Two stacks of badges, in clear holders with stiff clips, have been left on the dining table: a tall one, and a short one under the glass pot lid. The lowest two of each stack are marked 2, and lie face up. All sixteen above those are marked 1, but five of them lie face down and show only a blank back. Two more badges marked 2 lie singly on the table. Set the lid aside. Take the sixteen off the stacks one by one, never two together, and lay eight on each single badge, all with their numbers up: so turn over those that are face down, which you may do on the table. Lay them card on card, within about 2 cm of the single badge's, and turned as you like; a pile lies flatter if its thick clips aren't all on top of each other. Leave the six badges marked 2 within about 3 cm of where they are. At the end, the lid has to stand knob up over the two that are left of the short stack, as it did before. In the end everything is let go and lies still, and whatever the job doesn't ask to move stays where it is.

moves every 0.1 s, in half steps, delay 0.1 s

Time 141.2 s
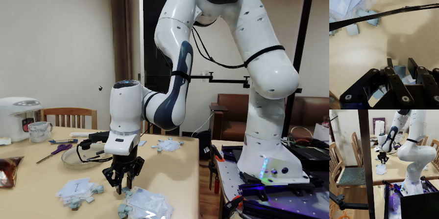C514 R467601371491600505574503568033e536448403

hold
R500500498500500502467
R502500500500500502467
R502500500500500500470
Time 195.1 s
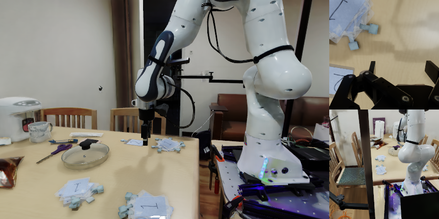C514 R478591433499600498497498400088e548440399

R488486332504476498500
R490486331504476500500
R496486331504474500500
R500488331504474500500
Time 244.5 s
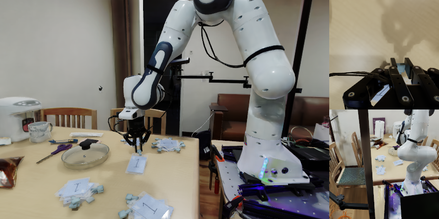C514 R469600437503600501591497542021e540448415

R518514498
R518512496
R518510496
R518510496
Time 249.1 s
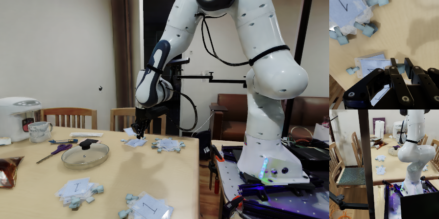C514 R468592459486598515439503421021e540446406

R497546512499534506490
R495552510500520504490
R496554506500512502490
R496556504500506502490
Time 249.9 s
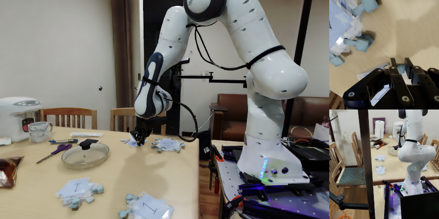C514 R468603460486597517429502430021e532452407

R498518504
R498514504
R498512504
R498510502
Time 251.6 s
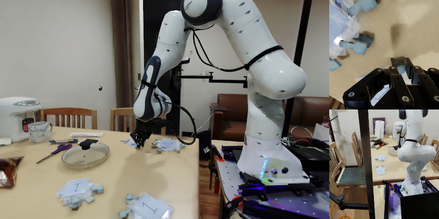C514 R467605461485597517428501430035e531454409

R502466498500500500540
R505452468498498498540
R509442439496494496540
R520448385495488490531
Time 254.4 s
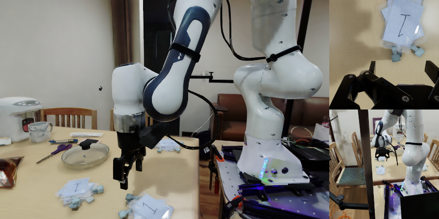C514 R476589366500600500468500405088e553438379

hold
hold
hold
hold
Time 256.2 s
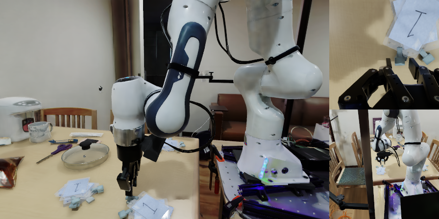C514 R474600367497600506485506401033e545444374

R480528498498492506500
R482518498498494506500
R484514499496494506500
R486512499496496504500
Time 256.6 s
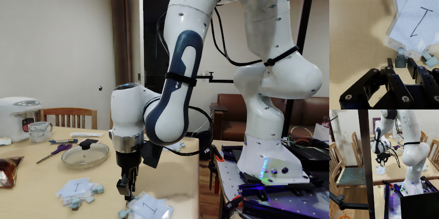C514 R473602367497600507487506401033e542446373

R488512499496496504500
R488512499498496504500
R488510499498496504500
R488510497498496504500
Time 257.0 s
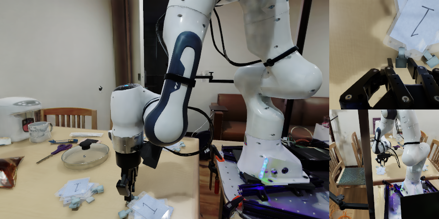C514 R473603368497600507487506401033e542446373

R488508497498496506500
R490508497496496506500
R492508499
R496506500
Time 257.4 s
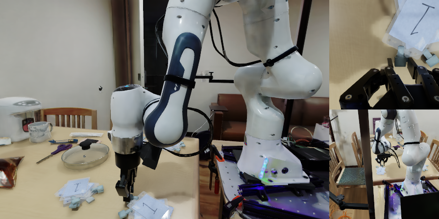C514 R471603367495600506488505401033e541447373

hold
hold
hold
hold
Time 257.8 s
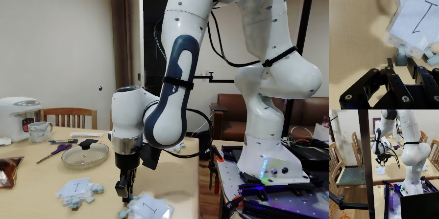C514 R471604367494600505488504401033e540447373

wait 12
R502496502
R502494500
R502494500
R500494500
R500496500
R500496500
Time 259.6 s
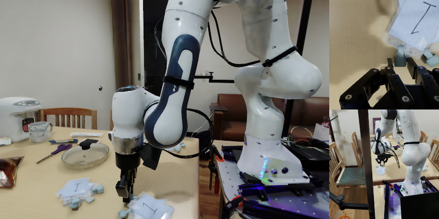C514 R471603367494600504488504401033e540447373

hold
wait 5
R500500502502500498467
R500500500502500498467
R500500500502500498470
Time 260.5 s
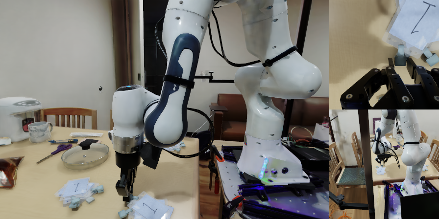C514 R471603368494600505488504401021e541447373

R502500498500500498479
R502502500500500498480
R502502500500500498480
hold
hold
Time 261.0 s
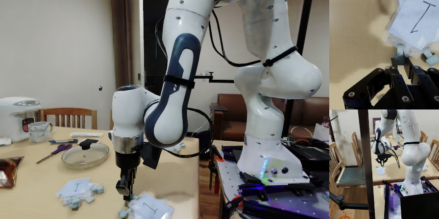C514 R471603367494600505488504401020e541447373

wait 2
R498482500
R498462500
R492446527500504500490
R485434555500510502490
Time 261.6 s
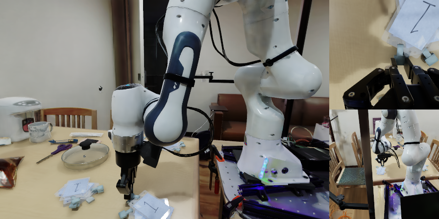C514 R471601368495600505488504401020e542445375

R479444605498516502490
R476458642498522502490
R476474671496524500490
R475482683496526500490
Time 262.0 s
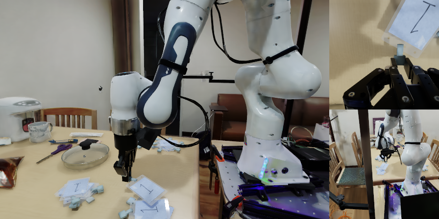C514 R467594386496600505478504403020e545442381

R471486680496526500490
R463486676494526499490
R458490671494524501490
R453496673494522501490
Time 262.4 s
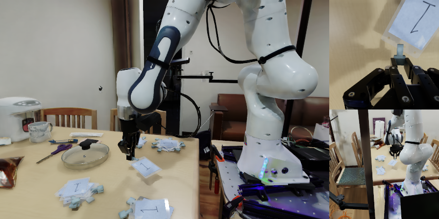C514 R465591413497600504464503407020e543442391

R451508677496522500490
R449516678498520500490
R447526680498518500490
R445532680498516500490
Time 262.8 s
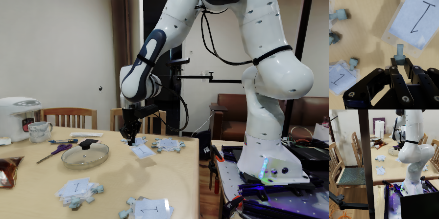C514 R460589440498600503454501411020e539446400

R445536682496514498490
R442540684496512498490e431586586
R440542684496512500490e434596593
R438544683496512500490
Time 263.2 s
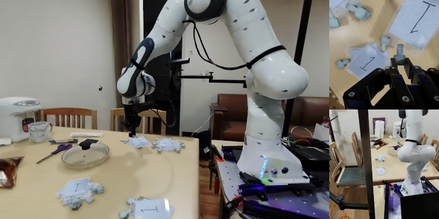C514 R456590467499600502447501415020e532454410

R442544666496510500490
R441544648496508502490
R445550610498506504490
R451554580498504504490
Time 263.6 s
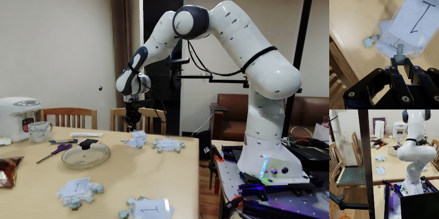C514 R452592491501600502442502419020e527464421

R460562545
R466568521
R471562508
R476556502
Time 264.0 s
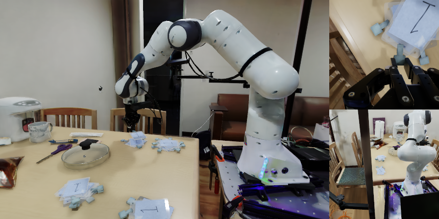C514 R450598496502600502441502419020e524472425

R480546504
R482538504498500506490
R484532505498500506490
R484528505498500506490
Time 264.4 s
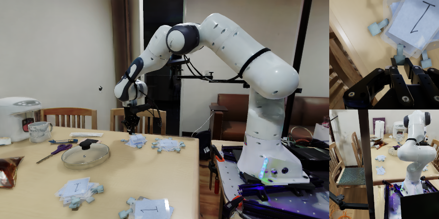C514 R449601496502600501441502419020e523474426

R484526505498500506490
R484524503498500506490
R484524503498500506490
R484524501498498506490
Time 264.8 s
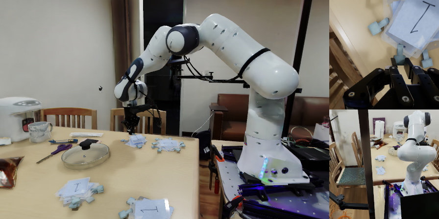C514 R449601496502600501441502420020e522475426

R488522503
R490516505
R492508505
R494502505
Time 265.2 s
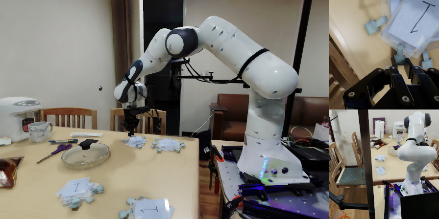C514 R448604496500600499441500419020e522476427

R496498502
hold
hold
hold
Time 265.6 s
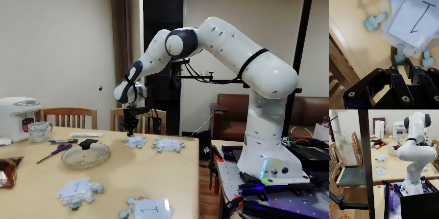C514 R447604497499600500442500419020e522477427

R504498498
R504498498
R504498498
R504498498
R504498498
R504498498
R504498498500502500540
R504496498500502500540
R504480496500500500540
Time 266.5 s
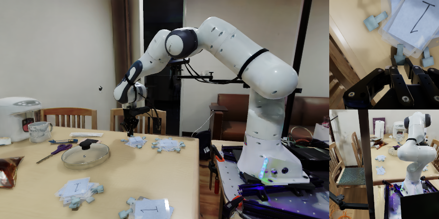C514 R447604497499600500441500419030e522477427

R504460496500500500540
R511450461500494500540
R518446425500488498540
R533456374500480496532
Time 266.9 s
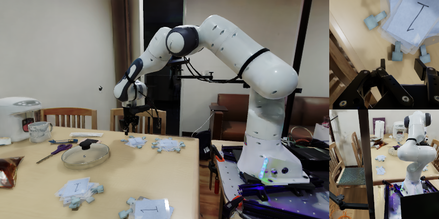C514 R447600495498600500443499418065e523472425

R540468337500474496523
R550476316502470496514
R558478308502468496505
R562476311502468498500
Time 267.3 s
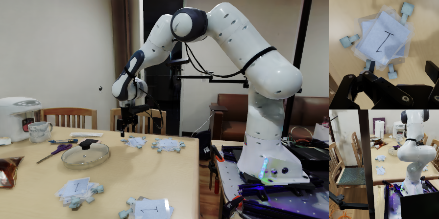C514 R449597470499600499454499411088e527462415

R562474315502468498500
R561472318504466498500
R559472322504466498500
R555472322504464500500
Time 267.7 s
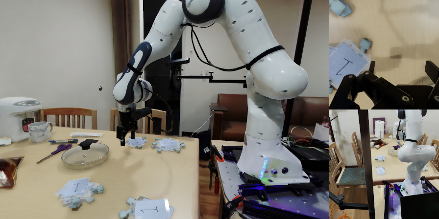C514 R456596442500600499470499405088e533452404

R553472324504466500500
R551474326504464500500
R549474327504462500500e560456459
R544474329504460500500e555462462
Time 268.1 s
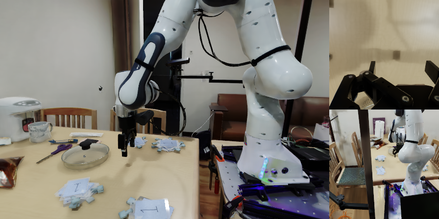C514 R463594414500600499490499401088e540445396

R542474331504460500500
R538474333502460502500
R536474332502460502500
R534476334504460502500
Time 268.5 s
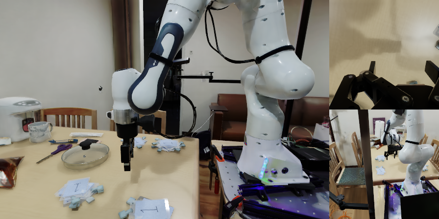C514 R469592386501600498512498401088e545441389

R534478336504460502500
R528480356504464502500
R523482373504468502500
R513484413504478502500
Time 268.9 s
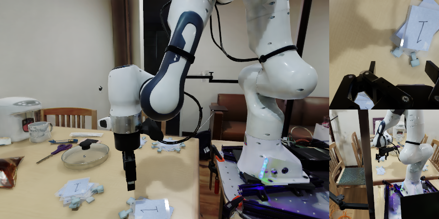C514 R475590361501600499533498406088e549439383

R505486440504486502500
R498488472504494502500
R493490491
R490490499
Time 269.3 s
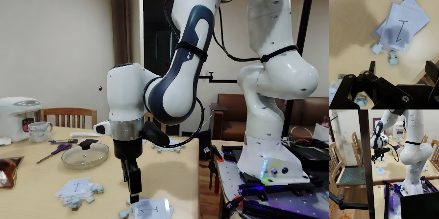C514 R477590354500600499540499408088e550439381

R490490501
R490490501
R490492501
R492494501
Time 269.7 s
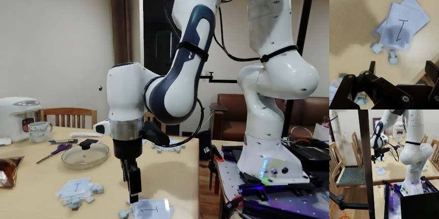C514 R476589354499600500539500408088e550439381

R494496501
hold
hold
hold
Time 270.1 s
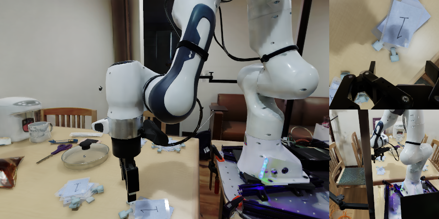C514 R475588354499600500539500408088e551439381

R504502500
hold
hold
hold
